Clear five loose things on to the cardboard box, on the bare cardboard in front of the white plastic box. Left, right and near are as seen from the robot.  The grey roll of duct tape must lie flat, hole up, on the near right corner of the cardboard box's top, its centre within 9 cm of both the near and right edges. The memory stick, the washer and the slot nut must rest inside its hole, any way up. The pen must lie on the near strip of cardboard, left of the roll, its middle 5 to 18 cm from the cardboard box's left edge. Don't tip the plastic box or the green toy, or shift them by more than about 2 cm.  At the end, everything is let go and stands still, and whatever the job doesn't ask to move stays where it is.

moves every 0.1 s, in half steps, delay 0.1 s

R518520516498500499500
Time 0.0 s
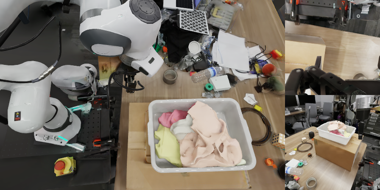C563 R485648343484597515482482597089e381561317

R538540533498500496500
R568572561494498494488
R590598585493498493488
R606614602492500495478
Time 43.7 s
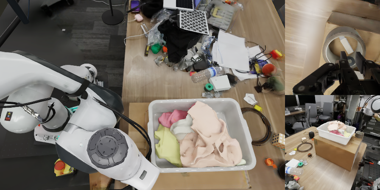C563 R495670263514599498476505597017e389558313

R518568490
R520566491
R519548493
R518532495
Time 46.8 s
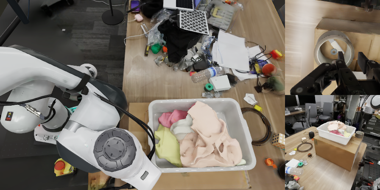C563 R489665270503600507492494599025e386559314

R390494592519562538500
R396506593519564538500
R404522593517564537510
R410534594516564538510
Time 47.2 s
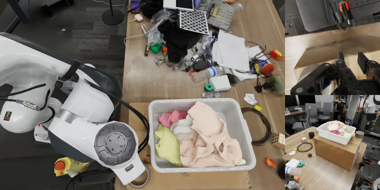C563 R476664283489598519519484597027e382560317

R420550596516564538508
R427562598518564539500
R434576598517564541500
R437584597517564544500
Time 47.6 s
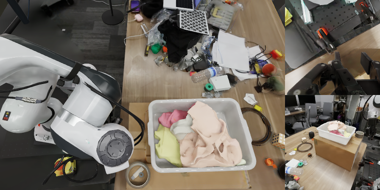C563 R466671298480591535549478584036e382560318

R440590595519564545500
R446592594517564544500
R448596590517564544500
R447598592516564546500
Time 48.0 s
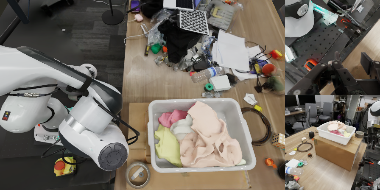C563 R459682314475581554575481563036e388558317

R445614591516560543500
R441630590514556542500
R439654578509542534500
R436672564505526527500
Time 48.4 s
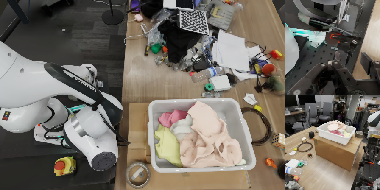C563 R454697329481570569593490536036e402557315

R447634535500510519500
R456590510497500517500
R472548496497496512500
R492522495496498507500
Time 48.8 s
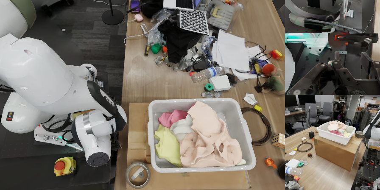C563 R446715336480566573596497529036e427559312

R498510496
R496504500
R493504503
R493502503
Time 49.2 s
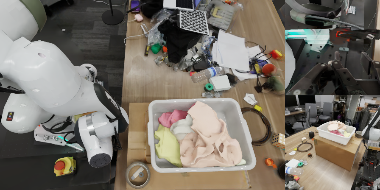C563 R447716335480566572596498529036e431560312

R493502503
R493500500
R494500501
R496500500
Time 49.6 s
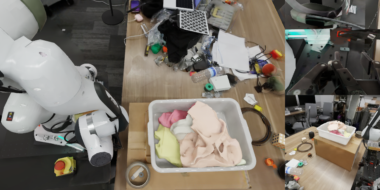C563 R447716335479567571596499529036e431560312

hold
hold
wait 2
R495506516
R491516532
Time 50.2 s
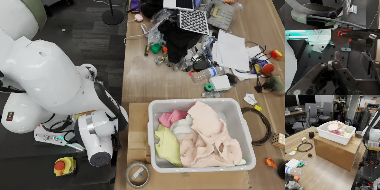C563 R446716336479567571596500529036e431560312

R485524547
R479532553
R480538544
R483542532501494498500
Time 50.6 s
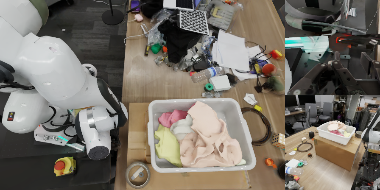C563 R445718342480567572596500526036e433561314

R489542517501494498500
R494540506
R500532500
R506524499
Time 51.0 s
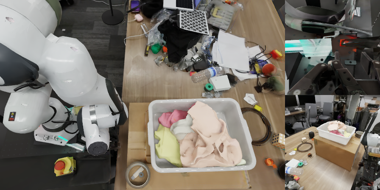C563 R442723345480567571596501527036e440564316

R507516500
R507512500
R507510500
R507508500
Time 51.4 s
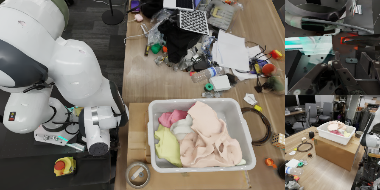C563 R442724345479567571596501527036e443565316

R504508500502496497465
R503506499501498498465
R500504500500498500467
R500502500500500500478
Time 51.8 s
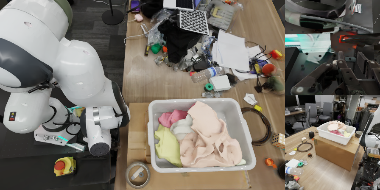C563 R443725345479567571596499529020e445566316

R500502500500500500480
R501502498500500500480
R501502498500500500480
hold
R505476489
R507452478
R517418466497498498490
R529388462495498492490
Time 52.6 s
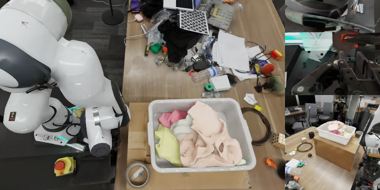C563 R443724343477567570595500532020e441564316

R551354461488492481490
R562334461481486469490
R568324455472480461490
R566326447463476458490
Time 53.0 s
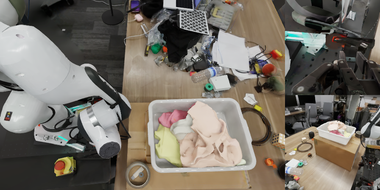C563 R452707338475570567591493541020e417558316

R565336430458472454490
R567346417455470455490
R564366394457468456490e357548573
R566382376457468459490e412538558
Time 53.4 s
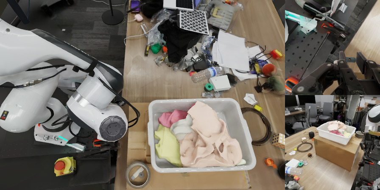C563 R466684330484585550579480558020e385560326

R563406355459466460490
R560426341460464463490
R560444330461464464490
R560456323464464463490
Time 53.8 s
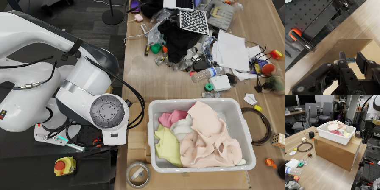C563 R478670311499595530561477576020e376563331

R557462316466464464490
R553468311465464466490
R544478310466464467490
R535486309465464469490
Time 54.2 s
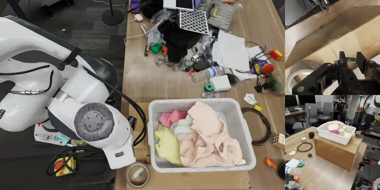C563 R489664287516598514541481589020e379562330

R531514338474474477490
R532538367481482486490
R520538411487490494490
R512526446493494500490
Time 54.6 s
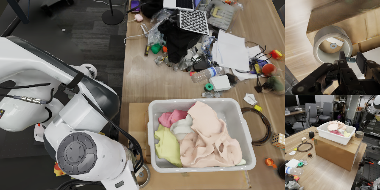C563 R495667265528596504526488596020e387559325

R506510471
R502496482
R496490483
R493488484
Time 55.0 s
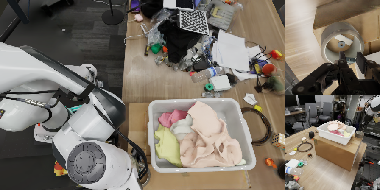C563 R497669263527596504524489596020e392558322

R493490489
R493494493
R494496498
R494496501
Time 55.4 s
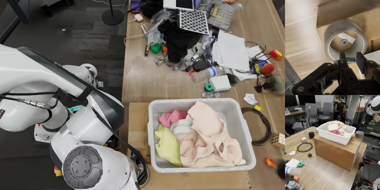C563 R497668261528596504525489596020e392558322

R495498504
R495498504
R495500504
R495502504
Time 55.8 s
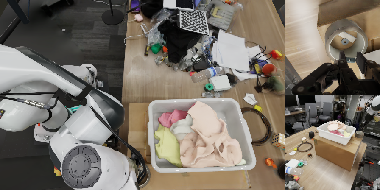C563 R497667261528596503524490596020e391558322

R495504504
R495504504
R496502502
hold
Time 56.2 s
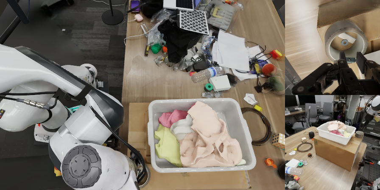C563 R496668261528596503524490597020e391558322

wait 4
R504518500
R506536502
R510552499
R515564495
